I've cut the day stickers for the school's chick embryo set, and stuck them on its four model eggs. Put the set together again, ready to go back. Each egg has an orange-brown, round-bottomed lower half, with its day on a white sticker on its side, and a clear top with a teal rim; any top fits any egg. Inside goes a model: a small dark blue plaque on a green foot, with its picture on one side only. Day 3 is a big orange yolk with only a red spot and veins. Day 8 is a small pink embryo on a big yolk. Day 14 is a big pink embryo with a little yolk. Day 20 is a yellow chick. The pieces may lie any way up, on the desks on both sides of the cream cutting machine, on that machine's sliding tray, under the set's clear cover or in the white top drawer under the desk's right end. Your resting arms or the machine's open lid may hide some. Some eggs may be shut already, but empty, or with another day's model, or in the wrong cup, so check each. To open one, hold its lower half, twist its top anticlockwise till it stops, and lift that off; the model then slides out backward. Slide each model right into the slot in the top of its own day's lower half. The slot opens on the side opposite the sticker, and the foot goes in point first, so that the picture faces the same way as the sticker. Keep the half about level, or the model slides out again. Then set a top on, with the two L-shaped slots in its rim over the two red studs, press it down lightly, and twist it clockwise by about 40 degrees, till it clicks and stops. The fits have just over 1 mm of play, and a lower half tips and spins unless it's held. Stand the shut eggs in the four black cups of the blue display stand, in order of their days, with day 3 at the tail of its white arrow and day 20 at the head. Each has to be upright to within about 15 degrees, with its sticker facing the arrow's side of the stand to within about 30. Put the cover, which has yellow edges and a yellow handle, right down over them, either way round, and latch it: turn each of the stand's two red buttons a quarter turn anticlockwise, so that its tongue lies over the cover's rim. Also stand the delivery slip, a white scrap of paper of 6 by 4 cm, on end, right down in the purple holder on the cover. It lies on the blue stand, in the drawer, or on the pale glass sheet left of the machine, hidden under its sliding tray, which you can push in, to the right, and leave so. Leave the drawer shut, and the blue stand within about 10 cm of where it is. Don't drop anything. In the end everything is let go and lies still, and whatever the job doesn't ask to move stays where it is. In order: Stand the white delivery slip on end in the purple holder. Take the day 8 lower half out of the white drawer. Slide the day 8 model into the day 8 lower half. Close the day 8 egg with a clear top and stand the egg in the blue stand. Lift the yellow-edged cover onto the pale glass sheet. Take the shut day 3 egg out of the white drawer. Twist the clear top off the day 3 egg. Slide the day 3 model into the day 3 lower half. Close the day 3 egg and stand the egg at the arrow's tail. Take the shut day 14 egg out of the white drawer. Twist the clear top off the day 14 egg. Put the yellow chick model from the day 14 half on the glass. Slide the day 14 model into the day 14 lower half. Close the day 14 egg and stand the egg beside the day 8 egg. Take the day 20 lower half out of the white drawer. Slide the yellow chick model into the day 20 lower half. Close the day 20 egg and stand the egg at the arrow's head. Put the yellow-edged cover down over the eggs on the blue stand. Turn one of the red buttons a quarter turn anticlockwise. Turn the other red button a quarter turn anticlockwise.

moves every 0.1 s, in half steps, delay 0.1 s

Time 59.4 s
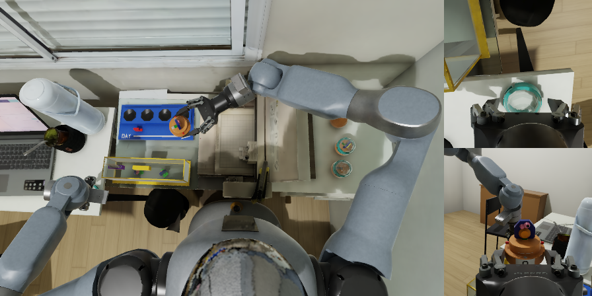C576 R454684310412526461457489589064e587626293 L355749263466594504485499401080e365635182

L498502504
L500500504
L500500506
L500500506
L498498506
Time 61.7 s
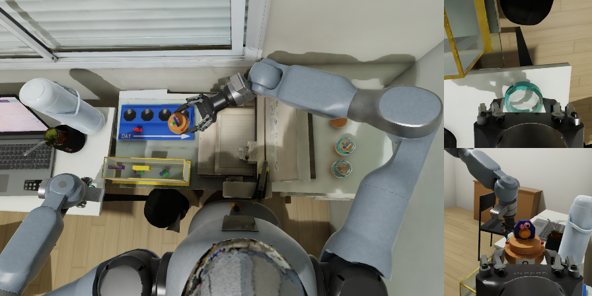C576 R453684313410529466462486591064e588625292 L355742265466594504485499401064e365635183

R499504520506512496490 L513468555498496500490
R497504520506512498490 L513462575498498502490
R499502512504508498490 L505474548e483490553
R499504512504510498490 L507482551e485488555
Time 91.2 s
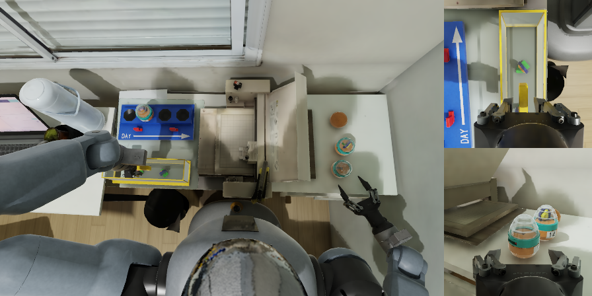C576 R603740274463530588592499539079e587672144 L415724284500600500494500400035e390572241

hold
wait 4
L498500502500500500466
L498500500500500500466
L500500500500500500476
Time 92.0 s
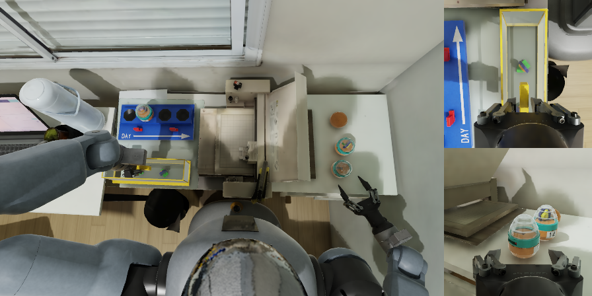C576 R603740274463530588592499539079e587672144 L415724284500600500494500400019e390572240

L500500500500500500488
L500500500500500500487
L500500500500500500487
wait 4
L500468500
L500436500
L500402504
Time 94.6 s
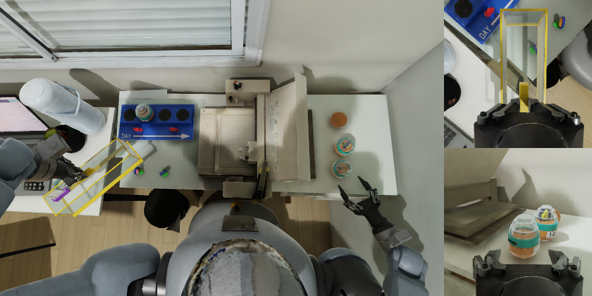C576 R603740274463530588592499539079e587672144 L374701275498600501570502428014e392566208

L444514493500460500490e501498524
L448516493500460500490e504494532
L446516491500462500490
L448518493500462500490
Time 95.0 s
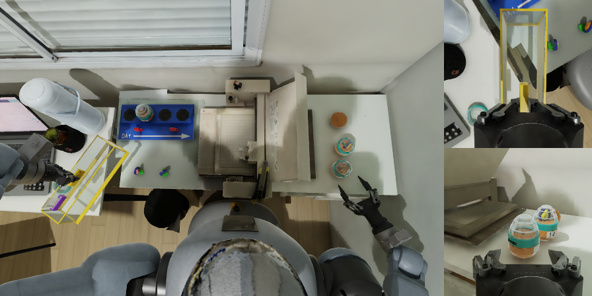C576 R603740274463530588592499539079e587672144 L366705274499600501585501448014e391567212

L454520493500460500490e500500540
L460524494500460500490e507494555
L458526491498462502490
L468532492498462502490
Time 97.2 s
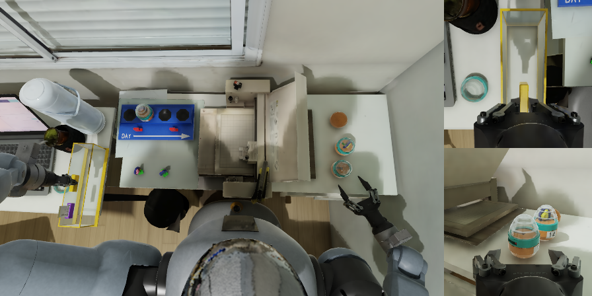C576 R603740274463530588592499539079e587672144 L355722271500600499600500494014e390571237

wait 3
L500502500
L500506500
L500508500
L500510498
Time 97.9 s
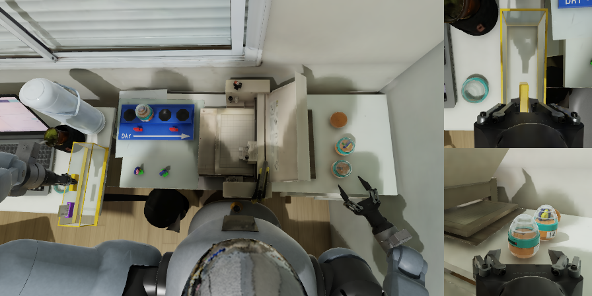C576 R603740274463530588592499539079e587672144 L355722272500600499600500494014e390571237

L500508498
L500508500e503502514
L500508500e503504516
L498508498
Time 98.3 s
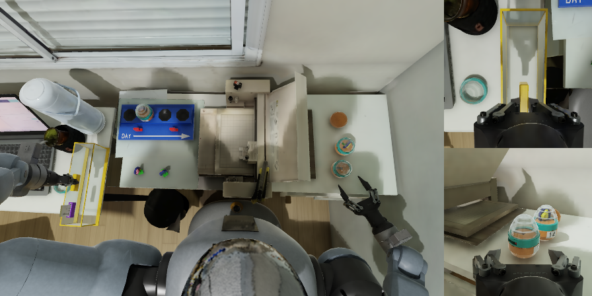C576 R603740274463530588592499539079e587672144 L355724272500600500600500494014e390571239

L498506498
L500500500
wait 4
R493508522
R486514537498500502500
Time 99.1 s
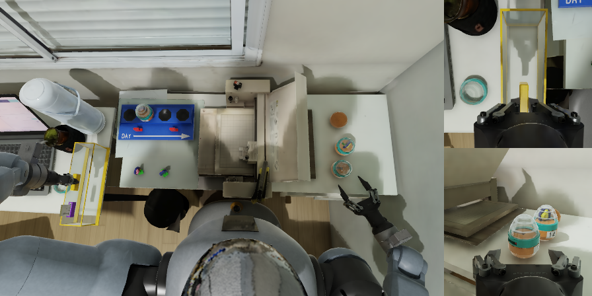C576 R603741275464530588592499538079e587672144 L355724272500600500600500494014e390571240

R484508533
R486506527
R488508527
R488506527
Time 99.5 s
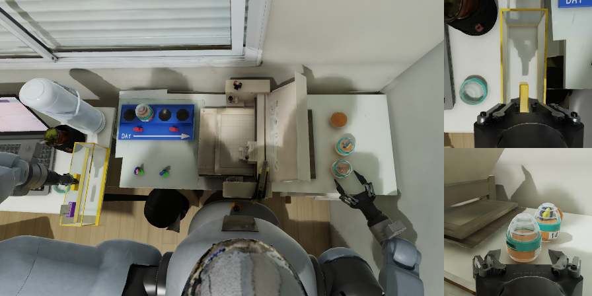C576 R600743281463530588592501538079e588675147 L355724272500600500600500494014e390571240

R493504516
R493504512
R493504514
R493504516
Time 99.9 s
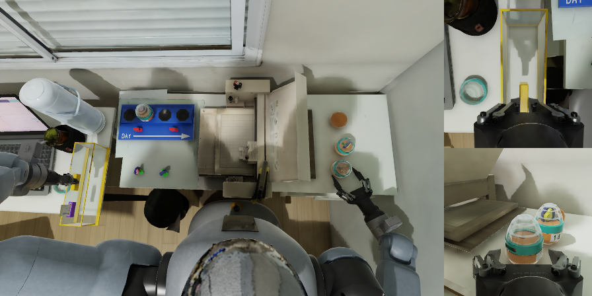C576 R599744284463530588592500538079e589678148 L355724272500600500600500494014e390571240

R493504516
R493504514
R493504514
R496502508
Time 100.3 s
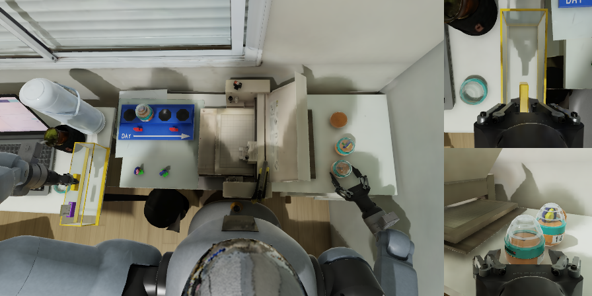C576 R598745287463530588592500538079e589679150 L355724272500600500600500494014e390571240

hold
hold
hold
R500500500500498500460
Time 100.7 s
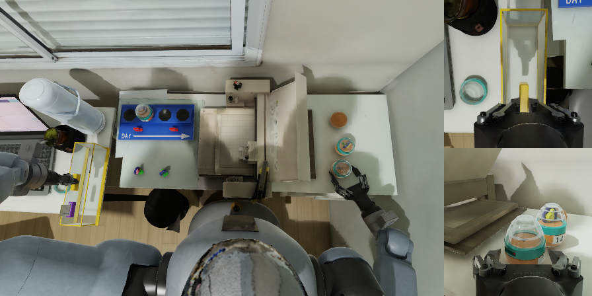C576 R597745287463530588592501538079e589680150 L355724272500600500600500494014e390571240

R500500500500498500460
R500500500500500500460
R500500500500500500460
R500500500500500500460
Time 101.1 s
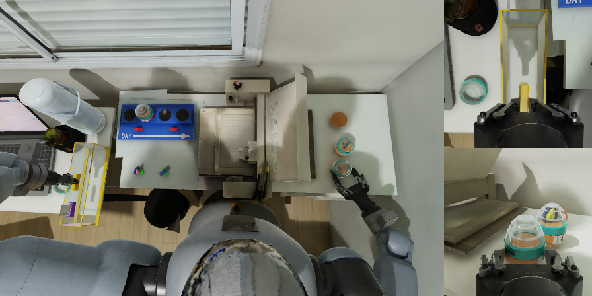C576 R597745287463530588592500539064e590680150 L355724272500600500600500494014e390571240

R500500500500500500460
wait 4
L500500500500500500540
L500500500500500500540
L500500502500500500540
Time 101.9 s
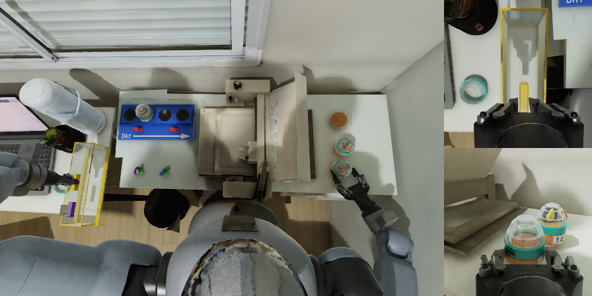C576 R597745287463530588592500539064e590680150 L355724272499600499600501494028e390571240

L500500502500500500540
L500500502500500500530
L500500502502500500519
L500500502502500500507
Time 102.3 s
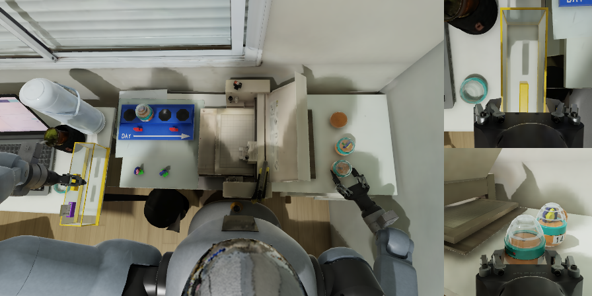C576 R597745287463530588592500539064e590680150 L355724272499600499600501494077e390571240

hold
hold
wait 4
R498466500 L502480500
R496432502502498500490 L502460500
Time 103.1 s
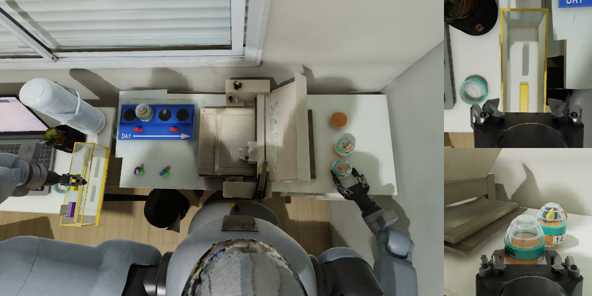C576 R597744287463531588592501539064e590679150 L355723272500600500600500494081e391571239

R479396509506490498490 L515442509504506498500
R463386512506482496490 L533436514506510494500
R459396512504482496490 L543452519508510494500
R463416510504484498490 L541470519506510496500
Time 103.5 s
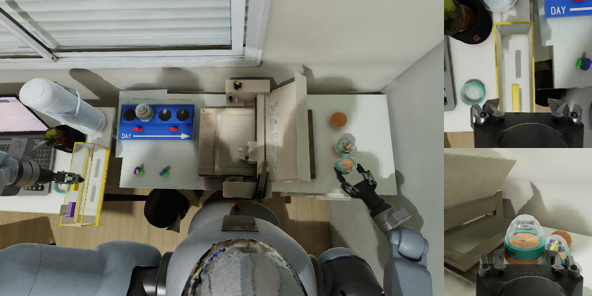C576 R594726288457529585589499545064e592672147 L359712274502600503599499490081e397565235

R465426508504486498490 L545480517504510496500
R477448509502490498490 L531484516504508498500
R473448508502490498490 L531486516504508496500
R469440508502488498490 L539484518506510496500
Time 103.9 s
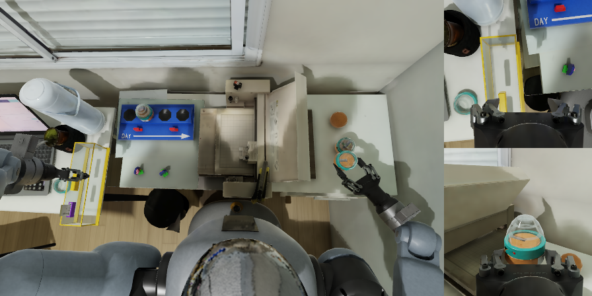C576 R588714290451529582585497552064e595668147 L366709277504600507599497485081e401561232

R463426510504486498490 L545482523506512496500
R474448506502490498490 L531488514504510498500
R474450506502490498490 L531490514504510498500
R468442506502488498490 L537486518504512498500
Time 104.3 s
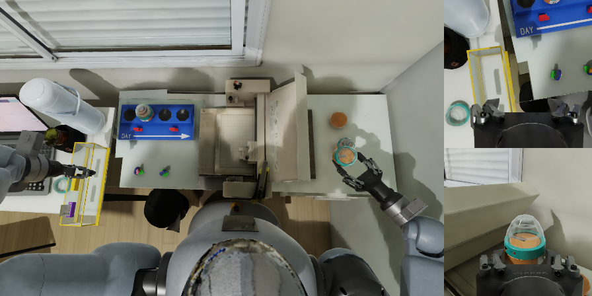C576 R583703291445528579581496558064e598665147 L373706280507599510598496478081e403559230

R461428510502486496490 L543484523504512496500
R472450506502490498490 L529490516502508496500
R468452506502488498490 L529490514502510498500
R463446508500488498490 L535488518504512498500
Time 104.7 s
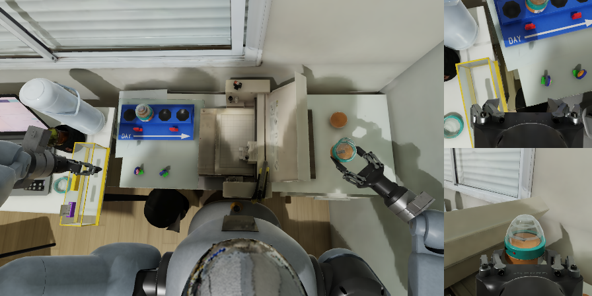C576 R577692293440529575577494564064e602663149 L379704284509599512596494472081e405558228

R453432511502486496490 L543486523504514498500
R466454506502490496490 L529492514502510498500
R462456506500488496490 L529492514502510498500
R455450507500486498490 L533490516502512498500
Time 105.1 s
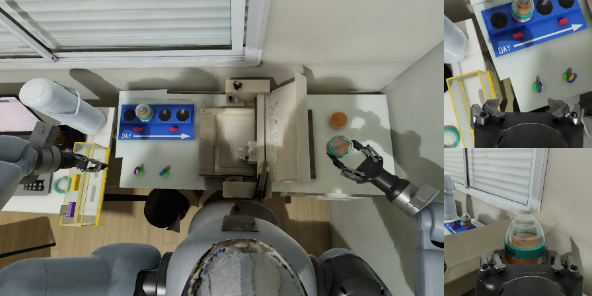C576 R571683294435530570572493569064e606661152 L385702287511598513594494465081e407557227

R443438509502484496490 L539488522502514498500
R462458506500490496490 L527492516502510498500
R455462507500490496490 L527492514502510498500e498500494
R447460509500488496490 L533490516502514498500
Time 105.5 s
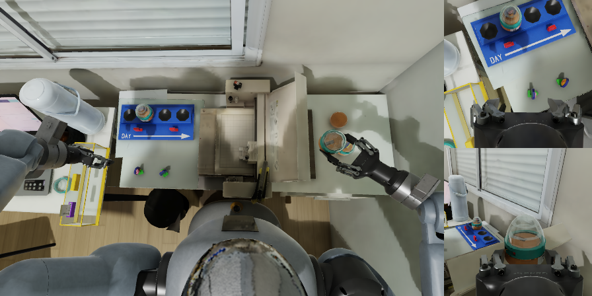C576 R562674296430532564566492575064e612660158 L391700290514598514591493458081e408557227

R435450508500484496490 L539490522502516496500
R456464505500490498490 L527494516500510498500
R452472505500490496490 L525494516500510498500
R440472506498488496490 L531492518500512498500
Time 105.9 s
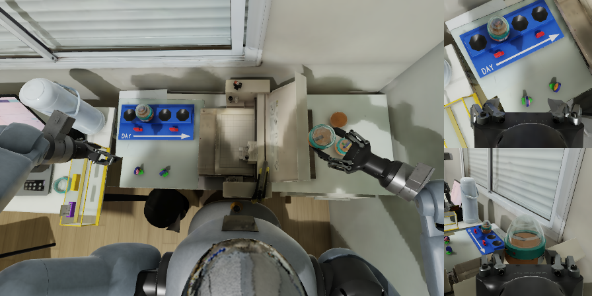C576 R552667297427535558559492580064e619658166 L398698293517598514587492451081e408557227

R426464505498484494490e552462567 L535490522502516500500
R450476505500488496490e537464548 L523492515502512500500
R448486503498488496490 L525494514500512498500
R438486506494488496490 L531494516498514498500
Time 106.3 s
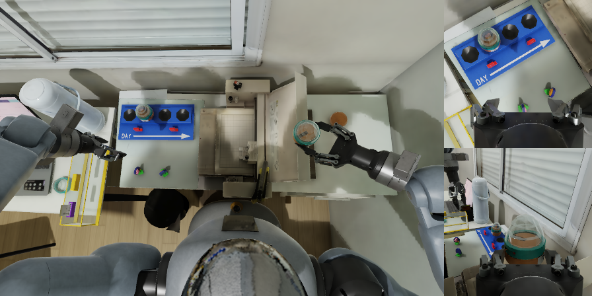C576 R541662298423538551552491585064e627653176 L403697297519597513582492444081e408557228

R424484503496484494490 L537490522500516498500
R448488503498488496490 L523492515500512500500e496502504
R448496503496488496490 L525492516500512500500e494504504
R435500508494488496490 L533492518500514498500
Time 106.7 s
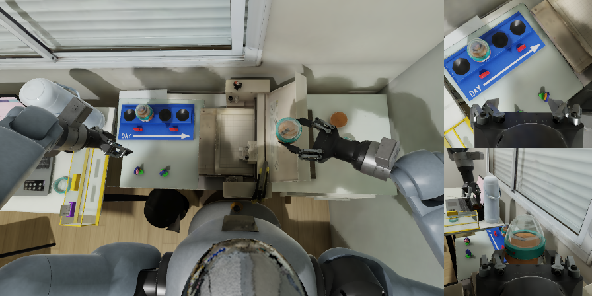C576 R529660299420542543544492589064e634646190 L410695299521597511577491437081e409557230

R425502507494486496490 L537490520500518498500
R450502505496490496490 L523494513500512498500
R451508507496488496490 L525492516500512498500
R441516510494486496490 L531492516500516498500
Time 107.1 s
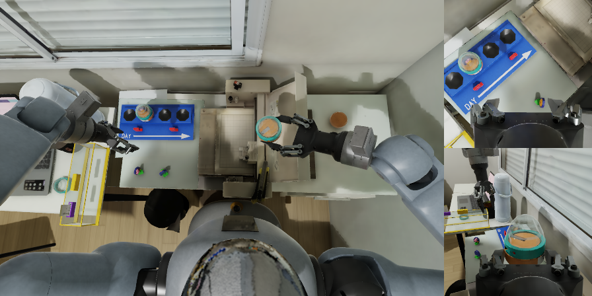C576 R517660300418546535537494593064e637636207 L416694302524597509571489430081e408557231

R429524510492484494490 L537490520500520498500
R451518507494490496490 L525492514500512498500
R455524509494490496490 L525492514500512498500
R449532513492488496490 L533492514498516498500
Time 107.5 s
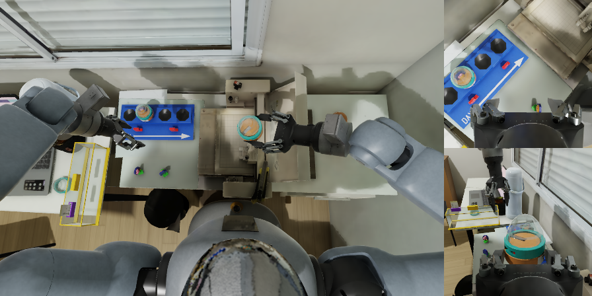C576 R505664302417550526528496596064e637626225 L422692305527596507563488423081e409558234

R439542512490484495490 L539490518498520498500
R459528512494490498490 L525492516500514498500e493506514
R463534512494490496490 L525492516500514498500e491508513
R453542513492486496490 L533492514498518496500
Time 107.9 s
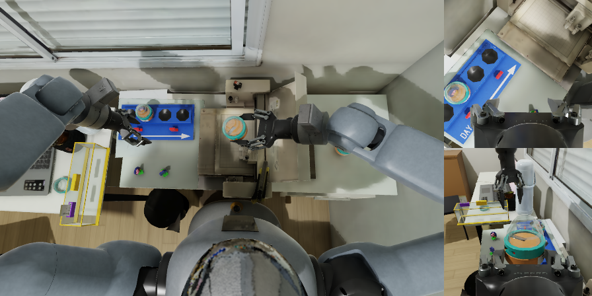C576 R496671304417554516519500598064e632619241 L428691307529596503554486417081e409558237

R445552513490484495490 L539490518498520496500
R463536512492490496490 L525492514500514498500
R465538510492490496490 L525492514500514498500
R459546512490486495490e453506573 L533492514498518496500
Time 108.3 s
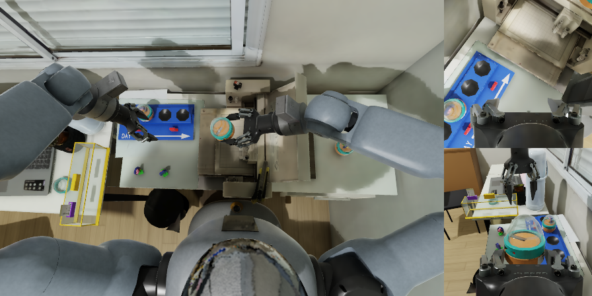C576 R487679305418557505510505599064e624616257 L435689310532595498544484412081e409560241

R451556513488482495490 L539492518500522494500
R467536516492488498490 L525494514500514496500e493510518
R467538516494488498490 L527494512500514496500
R459548514492486498490 L535494514500520494500
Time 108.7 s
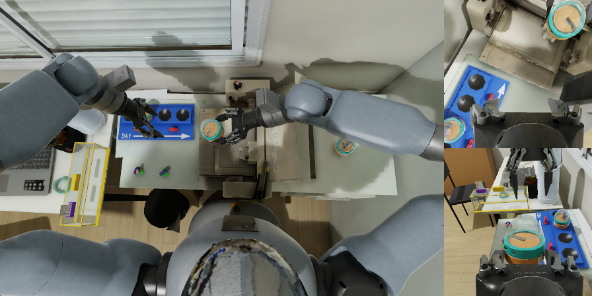C576 R479689307420560492498511599064e613617272 L442687312535594494532482407081e409561246

R451558513490482497490 L541494517500522494500
R467540514492488498490 L527498514500514496500
R469540516492490498490 L527504510500516496500
R465542514492486498490 L530508508500518494500
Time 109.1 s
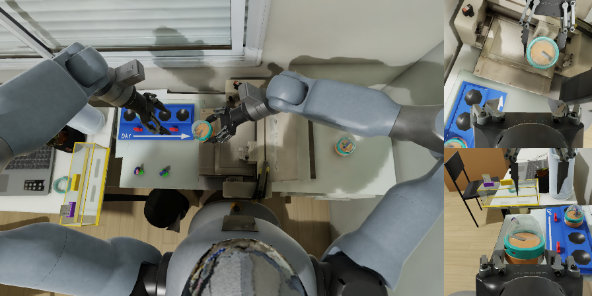C576 R472697309423561481489517598064e603620282 L448687314537592490520481404081e409563250

R463546512492486498490 L530508508500516494500
R471536514494490500490 L524506507500512496500
R481526511496494500490 L516504505500510498500
R484520507496494500490 L510508503e491512511
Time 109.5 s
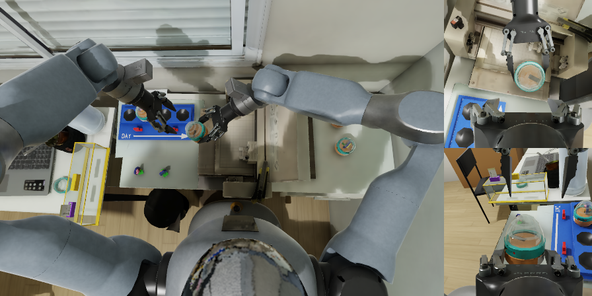C576 R466705310426560471481522596064e593624289 L453688315540591486510481402081e409565254

R484516505496494500490 L508512502e489510509
R484518505496494500490 L508512500
R488514503 L506512498
R490512503498498500490 L504510496
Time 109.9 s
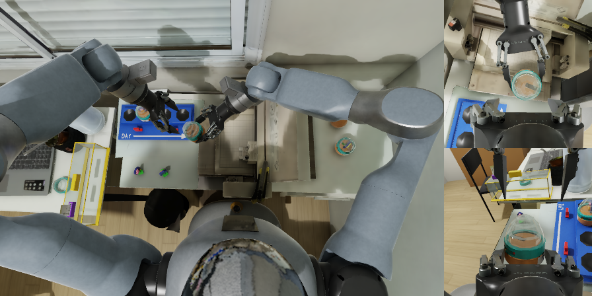C576 R463708311427560467477525594064e588626292 L454690315539591486508481402081e409567256

R490510501498496500490 L504510496
R488510501 L506508498
R490510501498496500490 L506508498
R492508500 L504506498
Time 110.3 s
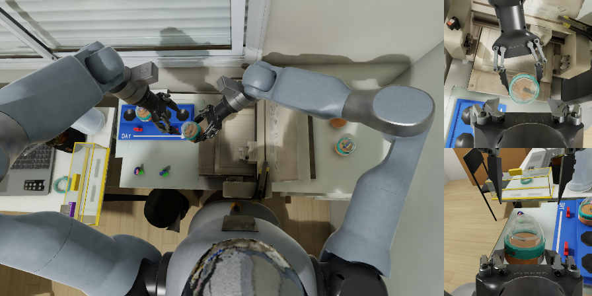C576 R462710312429560464475526593064e585627294 L455692315539591486508481402081e409567257

R494504502 L504504498
L504502498
hold
R496500496
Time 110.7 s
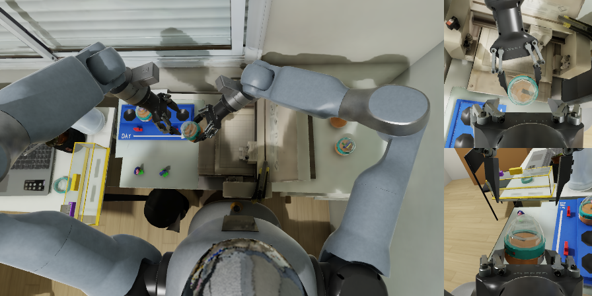C576 R461711312429560463474526593064e584628294 L455692315539591486508481402081e409567257

R496500496
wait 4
L506514496
L512528495
L517536491
L517534491
L510520493
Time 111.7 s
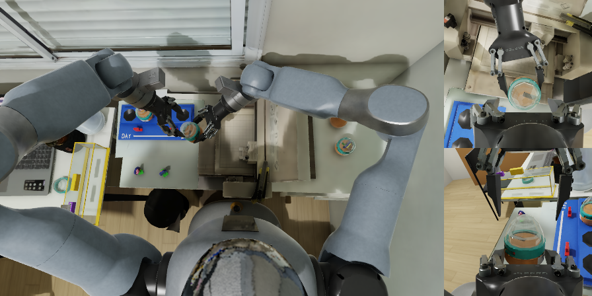C576 R461711312429560463474526593064e584628294 L458698314539591486509481402081e409569260

L510516495
L510518497
L510522495
L508518496
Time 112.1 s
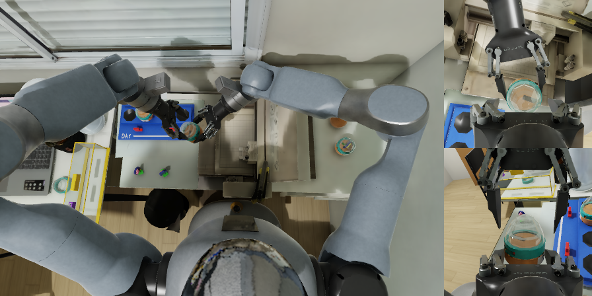C576 R461711312429560463474526593064e584628294 L460702313539591486509481402081e410570262

L508512496e492510507
L506510496e490510505
L504512496
L504512498
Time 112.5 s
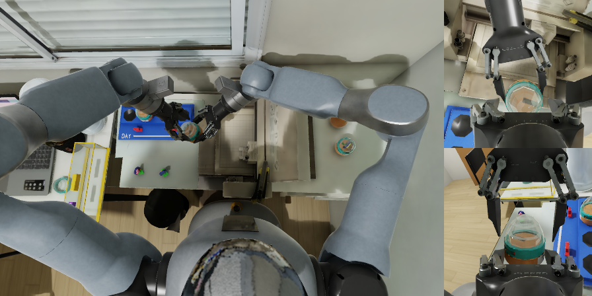C576 R461711312429560463474526593064e584628294 L461704313539591486508481402081e409572264

L504512498
L502506498
hold
hold
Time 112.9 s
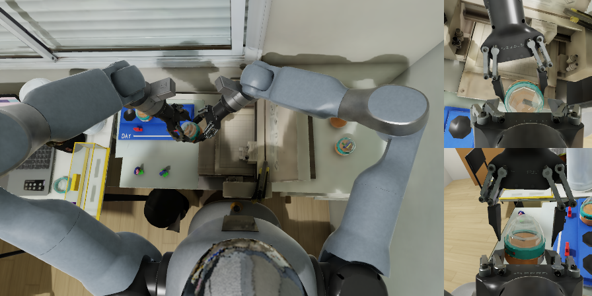C576 R461711312429560463474526593064e584628294 L462706312539591485508481402081e409572265

hold
hold
L500500502500500500460
L500500502500500500460
L500500500500500500460
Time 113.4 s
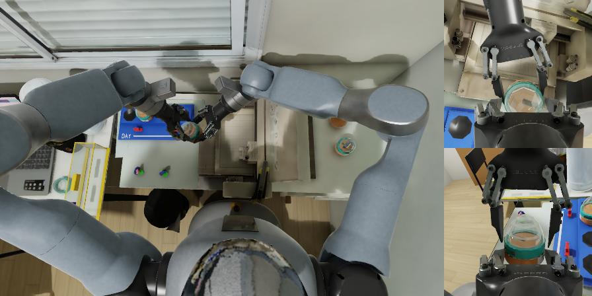C576 R461711312429560463474526593064e584628294 L462706312539591485508481402068e409572265

L498500500500500500460
L498500502500500500460
L498500502500500500460
hold
